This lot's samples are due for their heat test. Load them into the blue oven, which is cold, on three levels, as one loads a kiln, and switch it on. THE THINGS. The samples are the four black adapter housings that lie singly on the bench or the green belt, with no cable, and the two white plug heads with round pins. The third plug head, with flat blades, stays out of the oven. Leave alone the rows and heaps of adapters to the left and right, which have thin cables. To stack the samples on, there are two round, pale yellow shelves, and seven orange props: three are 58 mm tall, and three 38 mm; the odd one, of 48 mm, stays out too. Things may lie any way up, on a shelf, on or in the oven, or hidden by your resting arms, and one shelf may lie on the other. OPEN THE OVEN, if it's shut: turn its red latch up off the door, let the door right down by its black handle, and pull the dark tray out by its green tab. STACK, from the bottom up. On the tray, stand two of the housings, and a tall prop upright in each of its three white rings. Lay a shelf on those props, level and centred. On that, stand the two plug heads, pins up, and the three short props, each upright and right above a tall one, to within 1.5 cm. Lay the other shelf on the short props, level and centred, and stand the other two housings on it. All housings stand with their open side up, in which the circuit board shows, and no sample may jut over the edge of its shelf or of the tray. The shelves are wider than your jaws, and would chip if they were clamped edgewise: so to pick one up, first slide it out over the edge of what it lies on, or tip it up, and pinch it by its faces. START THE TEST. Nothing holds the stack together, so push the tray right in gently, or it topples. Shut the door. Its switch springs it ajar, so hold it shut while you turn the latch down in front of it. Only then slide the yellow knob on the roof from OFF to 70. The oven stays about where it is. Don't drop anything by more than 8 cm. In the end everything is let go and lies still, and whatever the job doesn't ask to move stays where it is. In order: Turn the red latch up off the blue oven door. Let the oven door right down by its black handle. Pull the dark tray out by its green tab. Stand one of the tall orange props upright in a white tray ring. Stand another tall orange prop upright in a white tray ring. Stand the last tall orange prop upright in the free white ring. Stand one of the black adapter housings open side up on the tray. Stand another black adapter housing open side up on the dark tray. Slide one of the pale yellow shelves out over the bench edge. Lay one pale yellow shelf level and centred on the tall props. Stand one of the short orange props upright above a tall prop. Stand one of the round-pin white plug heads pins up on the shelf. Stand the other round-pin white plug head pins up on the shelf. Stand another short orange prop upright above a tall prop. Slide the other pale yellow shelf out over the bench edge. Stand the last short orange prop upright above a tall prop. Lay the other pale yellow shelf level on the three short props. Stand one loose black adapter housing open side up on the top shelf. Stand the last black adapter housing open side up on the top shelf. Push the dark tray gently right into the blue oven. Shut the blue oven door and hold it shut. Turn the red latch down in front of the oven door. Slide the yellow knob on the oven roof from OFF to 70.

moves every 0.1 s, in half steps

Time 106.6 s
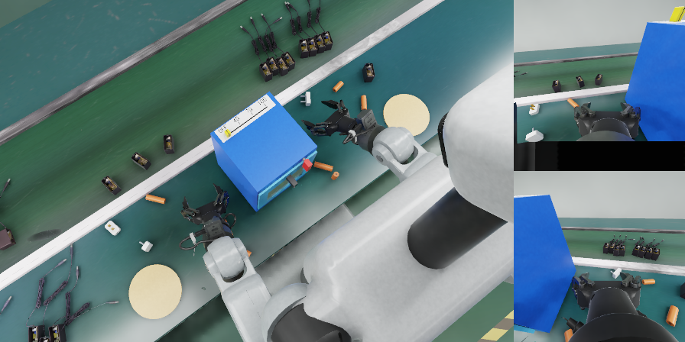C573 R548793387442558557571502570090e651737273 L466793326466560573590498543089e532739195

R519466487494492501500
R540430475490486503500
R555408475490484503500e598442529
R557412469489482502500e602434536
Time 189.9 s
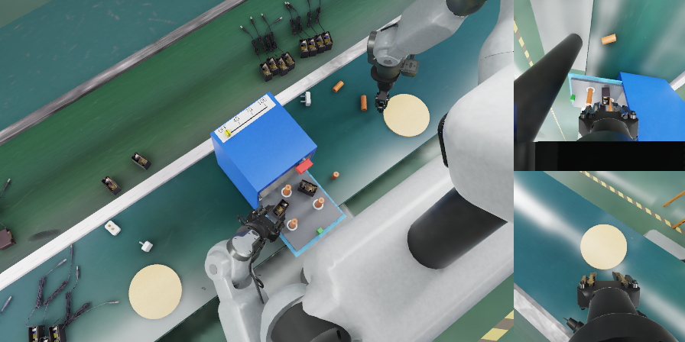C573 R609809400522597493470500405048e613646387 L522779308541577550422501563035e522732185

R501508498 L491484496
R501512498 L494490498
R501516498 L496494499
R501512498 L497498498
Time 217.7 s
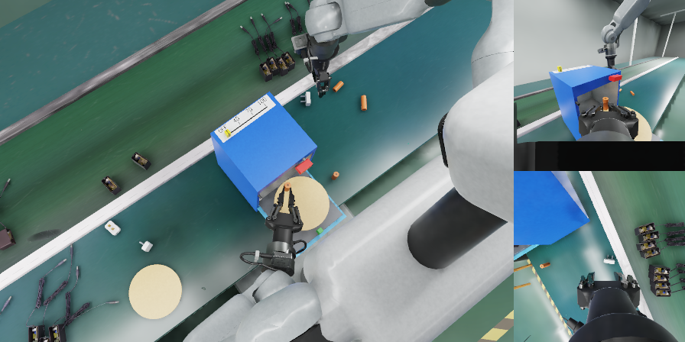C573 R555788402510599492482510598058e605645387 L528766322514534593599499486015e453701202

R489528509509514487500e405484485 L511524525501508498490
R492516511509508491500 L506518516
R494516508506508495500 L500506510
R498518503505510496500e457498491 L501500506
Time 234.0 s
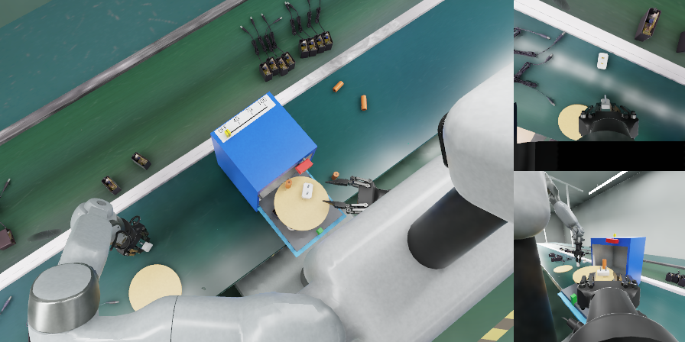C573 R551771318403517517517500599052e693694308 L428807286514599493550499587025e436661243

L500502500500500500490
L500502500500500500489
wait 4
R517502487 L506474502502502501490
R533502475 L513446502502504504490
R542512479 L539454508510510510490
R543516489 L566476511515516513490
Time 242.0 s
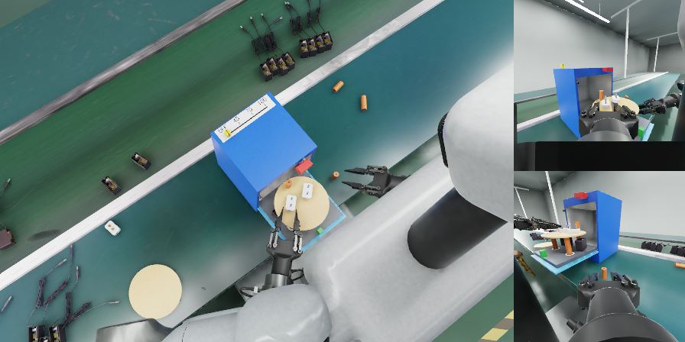C573 R572803338409534524526501597037e689702292 L529772307517514597599500483035e446702224

R477510508e482528477 L496490468e500482463
R482506512 L496490475e500484466
R483504510 L497490480
R488502506 L498494489
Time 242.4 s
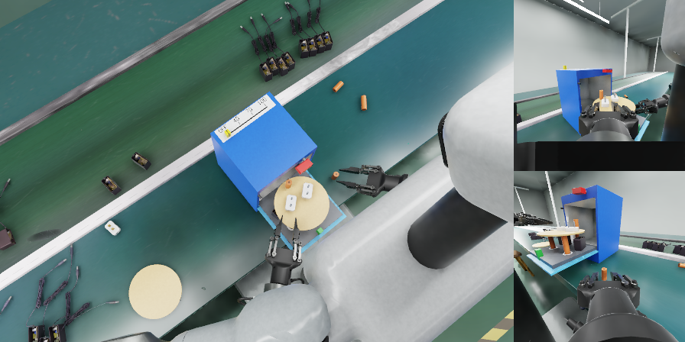C573 R569805339409534525527501596037e686706289 L529771302517515597599499483035e446700219

R488504503 L499498494
R486506505e488518486
R484506506e486520485
R485504511
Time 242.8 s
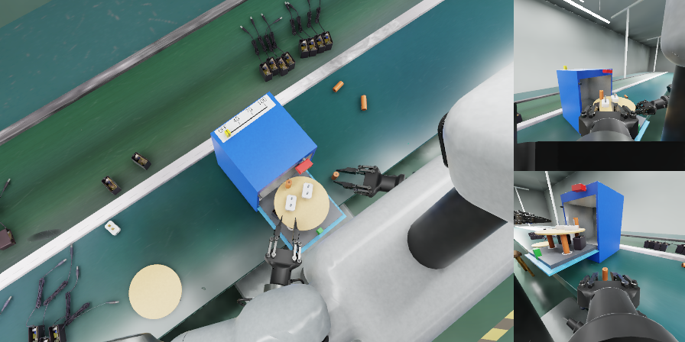C573 R567806339409534525527501596037e685708287 L528770302517515597599499483035e446699218

R488502506
R492500504502500501471
R496500502500500500471
R496498502500500500480
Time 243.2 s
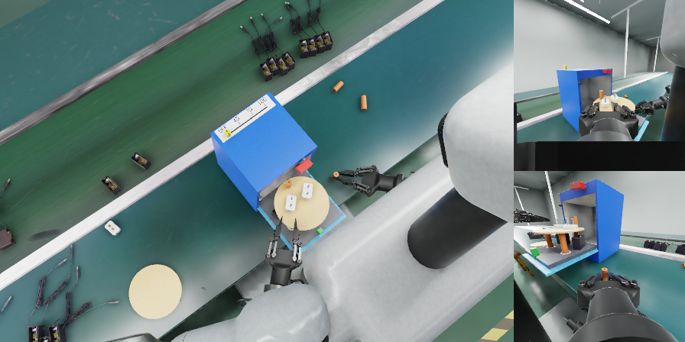C573 R566807340409534525527500596016e684709287 L529770301517515597599499483035e446699218

R496498502500500500493
R498498503499500502493
R499498502499500502493
hold
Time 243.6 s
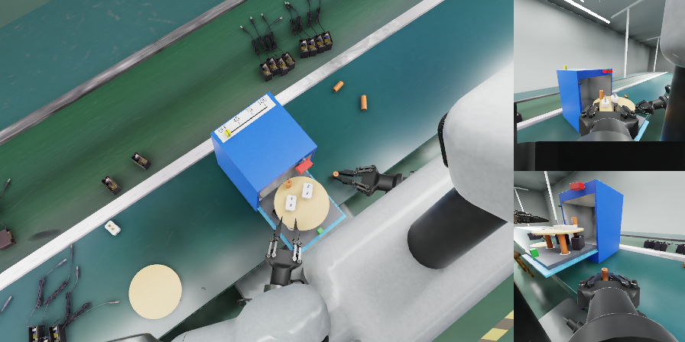C573 R565807340409534525527501596016e684709287 L529770301517515597599499483035e446698218

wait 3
R498478499502498501490 L475498494487490501500
R498456499502496501490 L448494487476478502500
R497444493504486505490 L445492487473474503500
R500446490505478506490 L451496492474474501500
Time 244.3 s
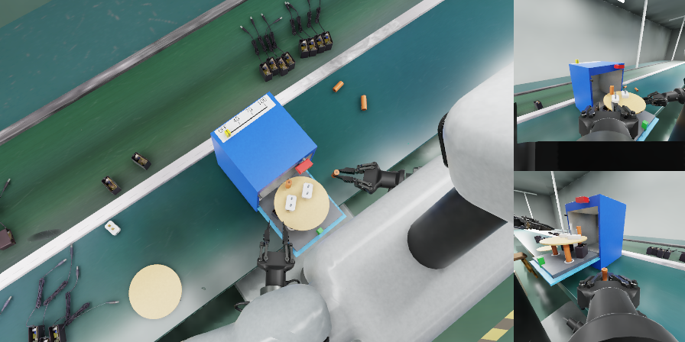C573 R564798339407531519520500598016e687705291 L519771299502531595600499498035e445692213

R501450488507472507490e514480535 L460506498473476500500
R498450486507470510490e509486536 L466514503471478499500e501486486
R500446490506470512490 L472518512471482496500e499492494
R500444490506468509490 L478524514469484495500
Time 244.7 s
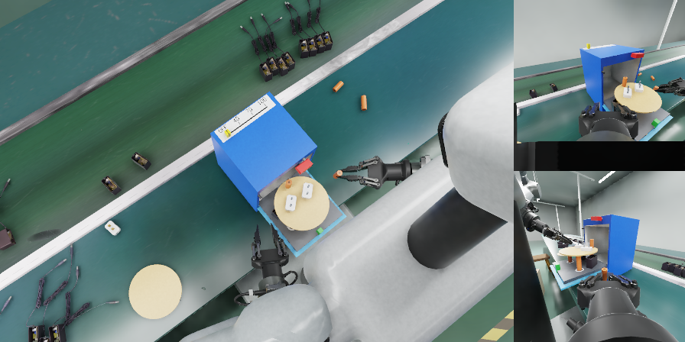C573 R564788335403523500499497600016e689701299 L512776298489553584599499513035e445690211

R498438489503468507490 L480520518469488495500
R492430484500470507490e508480540 L483516520470492493500
R492450487501480506490e501496506 L487504518484496496500
R482456484498484503490 L484504516485498497506
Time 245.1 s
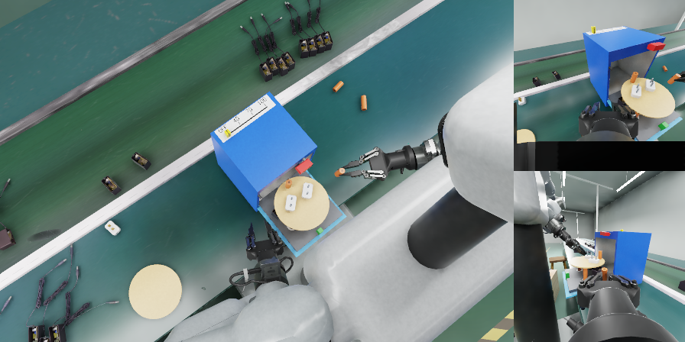C573 R563776332403519482481497598016e691698307 L508781299487569571598499519036e443688213

R472452470493478503490 L474518506474498496506
R473452473495480504490e497504518 L472508512481498496500
R467460471497480500490e494514505 L469506512482498497500
R456458466496482499490 L462516502476498495500
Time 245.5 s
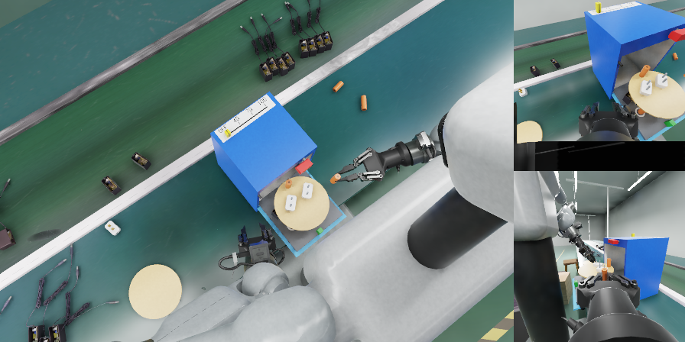C573 R557769326407518468467501595016e690698311 L504785298489581557598498521041e442684213

R456454468496482499490 L460508511481498496500e500484490
R458460462500480497490 L450512504480496498506
R453462459503480492490 L445518497474496496506
R460464464504484495490 L446514503480496498500
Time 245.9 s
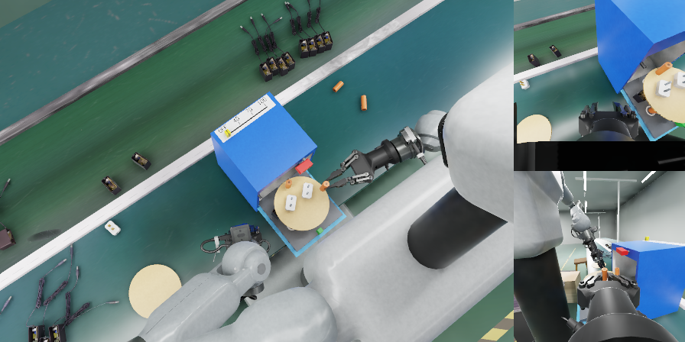C573 R549762318413521456456504590016e689700318 L495788297492590542597498523046e442680212

R463468466508484496490 L439512506482494497500
R461478462510482490490 L433520491475494494500
R463476469509486494490 L434514499480494498500
R468484469507490497490 L432514498481492499500
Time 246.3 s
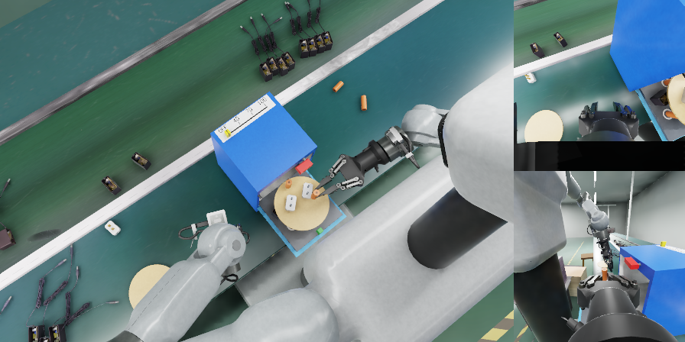C573 R542758311419529449447502585016e686702324 L485791295495596526596498527046e441677213

R471500465505492496490 L431516490479490495500
R470498466504492498490 L430514494481490496500
R471500469504494498490 L427512492482488497500
R472504470 L427512489482488494500
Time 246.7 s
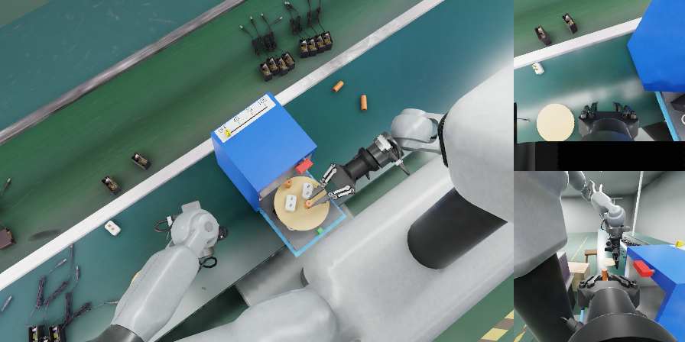C573 R538760305423533446443501582016e683708325 L472794291498599511594498534046e440675215

R473506469503496500490 L423512487482486494500
R477514474 L422512486484486496500
R480518480 L424514479484488496500
R482524484 L418514473485488497500
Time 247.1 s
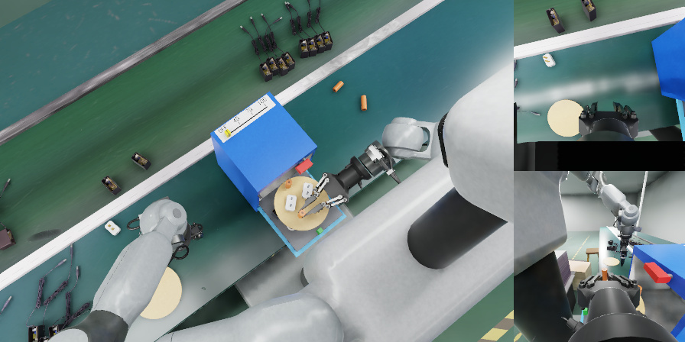C573 R534764300424534445441500581016e680714323 L459797288503600500590497543046e438668221

R489516492 L443508483490492500500
R489514492 L445504480490492500500e494456540
R487520491 L443504476489490495500e493442557
R485522487 L418506470488488499500
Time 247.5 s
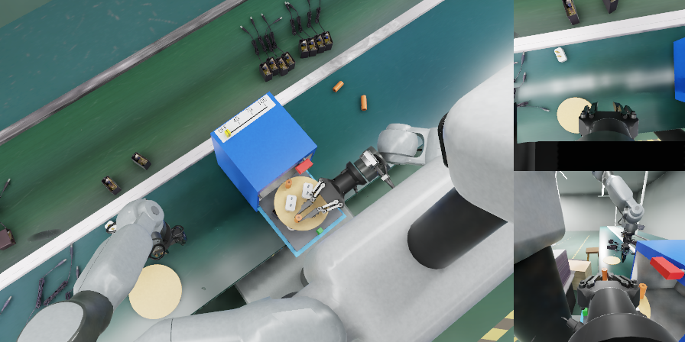C573 R532768298424534445441501581016e678717321 L449798283507600493587497549046e437659230

R489512495 L441504480492494501500
R494502498 L449506478493494500500e500470544
L442510475492492497500e501466560
L425512471491492499500
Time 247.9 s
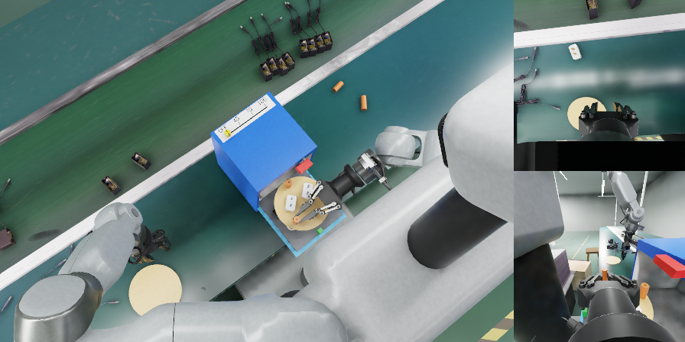C573 R531769297424534445441501581016e677718321 L439800279510599489584498554046e437653240

L444508479493494500500
L454506482494494501500e504488542
L463506483494494498500e505490548
L460504484496496499500
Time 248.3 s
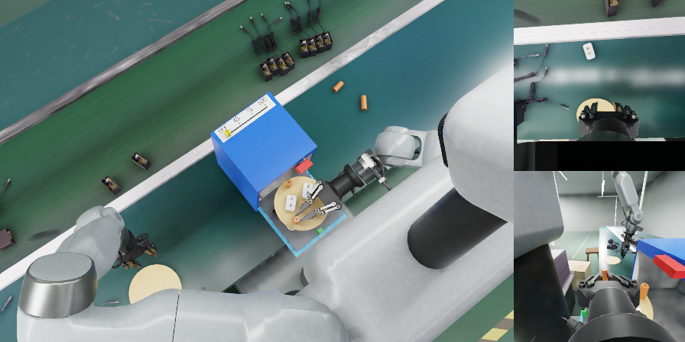C573 R531769297424534445442501581016e677718321 L431802275512598486582498557046e437651248

L467504488497498500500
L475506487496498499500e505496541
L480504490e508492550
L477502494496498502500
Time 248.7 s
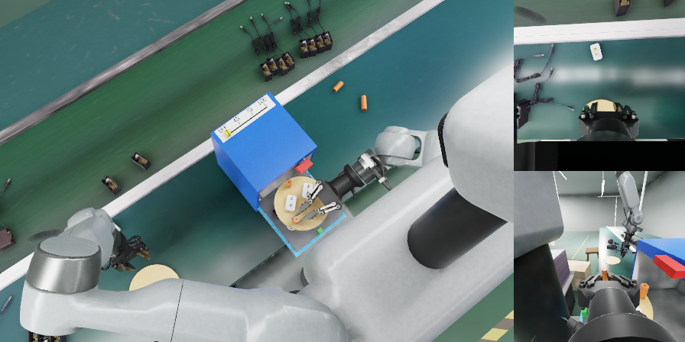C573 R531769297424534445442501581016e677718321 L426803273513598484581499558046e438650255

L481502492
L484502496e509498539
L485502494498498499500e511496550
L485500494
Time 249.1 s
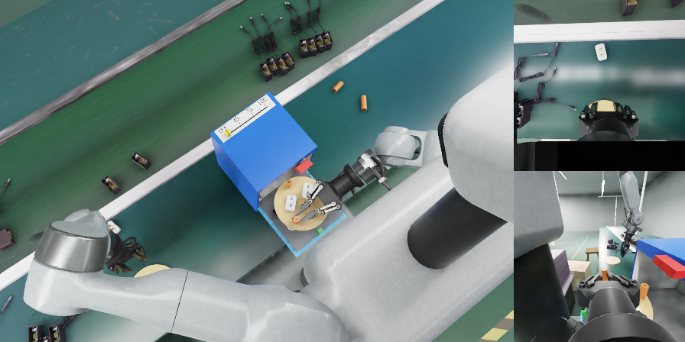C573 R531769297424534445442501581016e677718321 L424803272514598483580499560046e439650260

L491500496
hold
L499500504
L498500503
L498500503
hold
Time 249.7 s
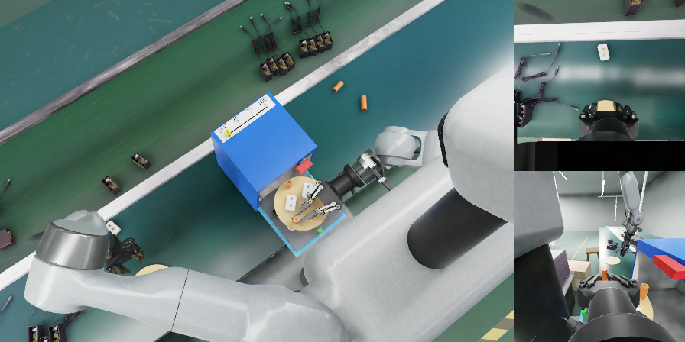C573 R531769297424534445442501581016e677718321 L423803271513598483580500560046e440650261

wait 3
R500506500
R500512500
R502516501
R502512501
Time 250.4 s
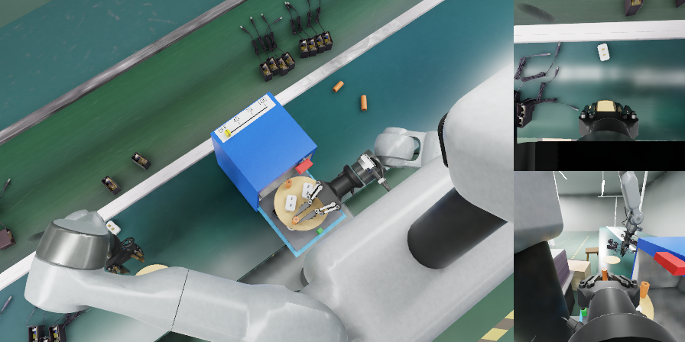C573 R531770297424534445442500581016e676719320 L423803272513598483580500560046e440650261

R502512501
R500512500
R500510500500500500514
R500504500500500500512
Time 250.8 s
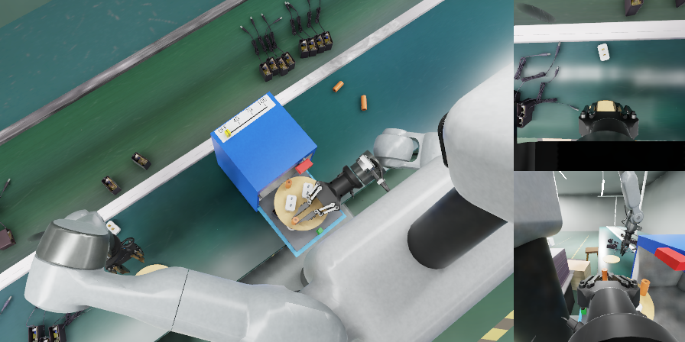C573 R531772297423534445442500581021e676719320 L423803272513598483580500560046e440650261

R502502501500500500509
hold
hold
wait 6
R513490509 L500508500
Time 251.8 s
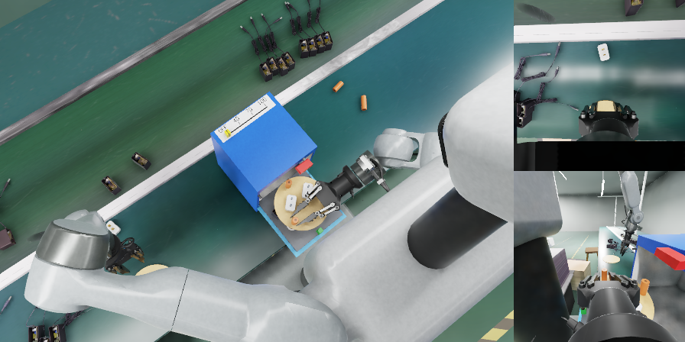C573 R531772298423533445442500582026e677719320 L423803271513598483580500560046e440650261

R526480519 L500518500
R536476521 L502520501
R534478517 L499516504e506510529
R529482514 L499510504e508506530
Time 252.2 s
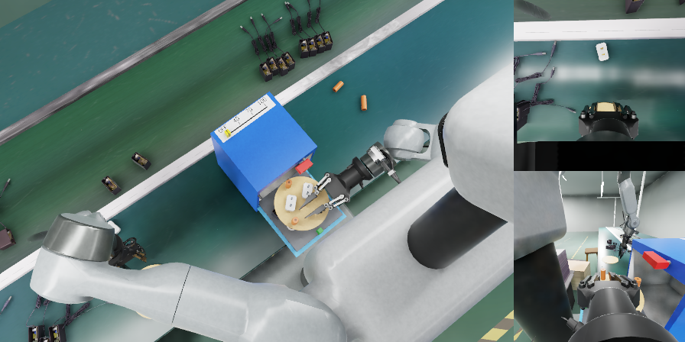C573 R536768302423533446442500582026e680713322 L424806272514598483580499560046e440653264

R523484512 L495508496
R519488508 L497506493
R510494503 L498510499
R505498496 L497514500
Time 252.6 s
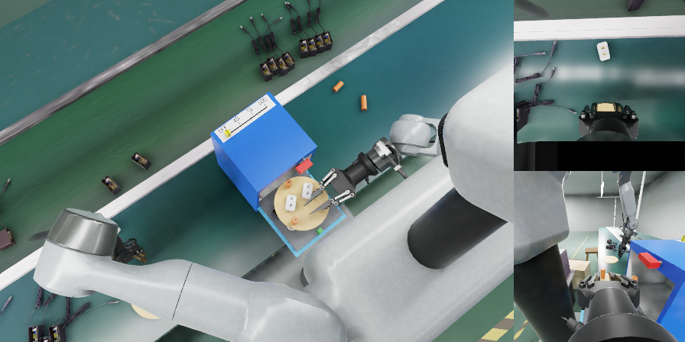C573 R540765304423534446442500582026e683708324 L423808271513598482580500560046e440654266

R501498496 L500514500
R501498496 L500512503e504510515
L499512504e506510516
L497508498
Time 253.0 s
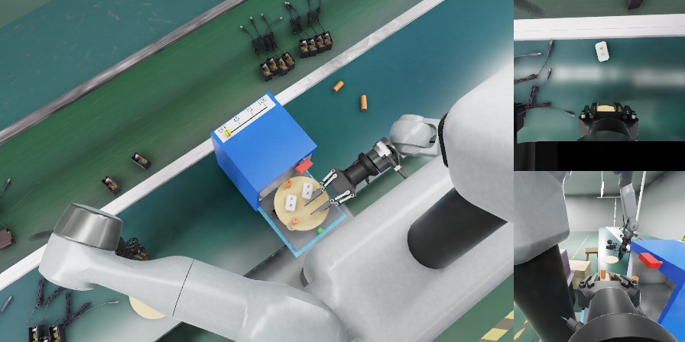C573 R540765304423534445442500582026e683708324 L424811272514598483580499560046e441656268

L496506495
L498506499
L498506499
hold
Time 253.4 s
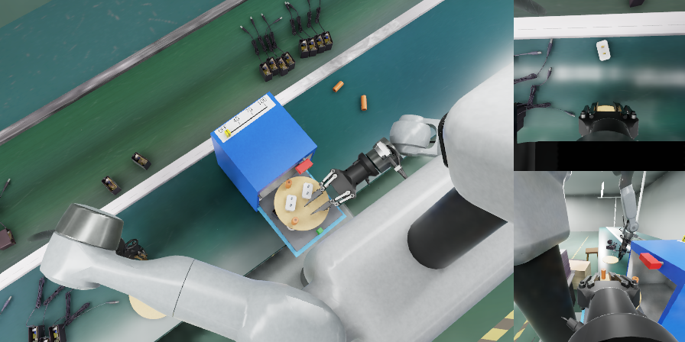C573 R540765304423534445442500581026e683708324 L423811271514598482580500560046e441657268

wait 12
L500500500
L501496498
L504498491
L510498483
L519500470
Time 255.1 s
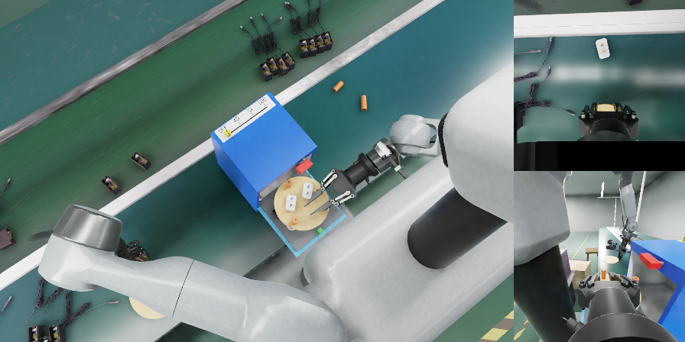C573 R540765304423534445442500581026e683708324 L425811270513598483580500560046e441656268

L523500465
L528500461
L528500458
L529500459
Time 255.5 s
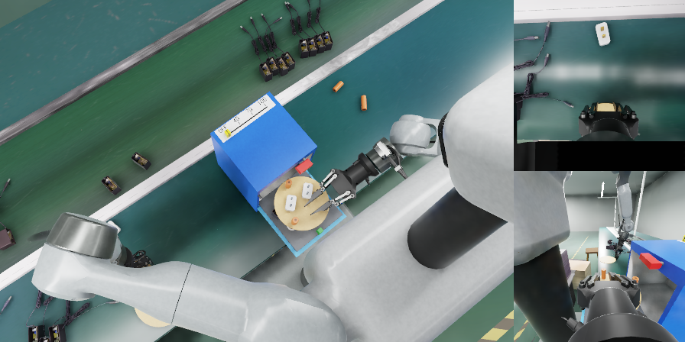C573 R540765304423534445442500581026e683708324 L429811264513598483580500560046e440654264

L529500459e490492459
L527500463e488494455
L525500472
L520498482
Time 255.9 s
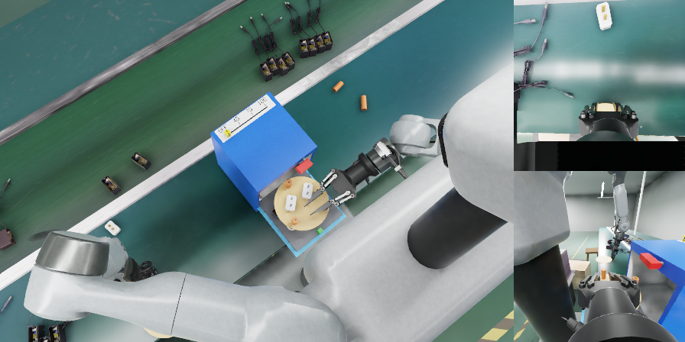C573 R540765304423534445442500581026e683708324 L433811257513598483580500560046e438653258

L514498488
L511500485
L511500485e494500474
L511500481e495502469
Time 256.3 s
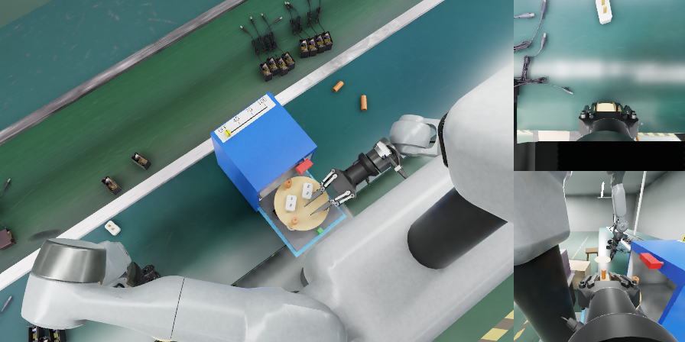C573 R540765304423534445442500581026e683708324 L435811254513598483580500560046e438652255

L515500486
L511500491
L511500491
L506500492
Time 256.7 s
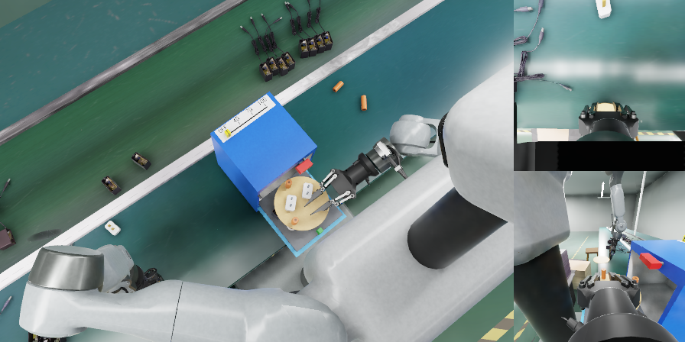C573 R540765304423534445442500581026e683708324 L437811253513598483580500560046e438652253

L505500494
L502500497
L502500497
L502500497e498502489
L502500497
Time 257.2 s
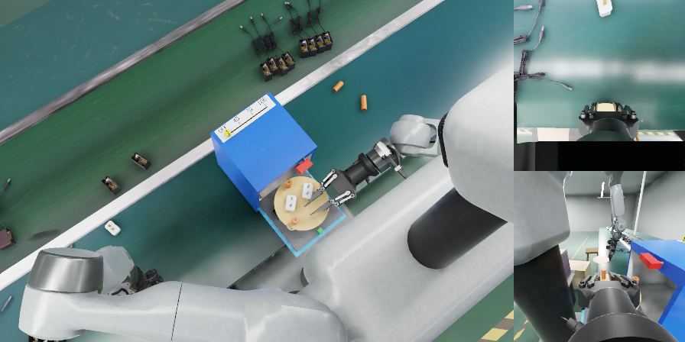C573 R540765304423534445442500581026e683708324 L437811252513598483580500560046e438652252

hold
hold
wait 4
R521506522509504494500 L496476502502498497500
R540512544521508488500 L492450504507498493500
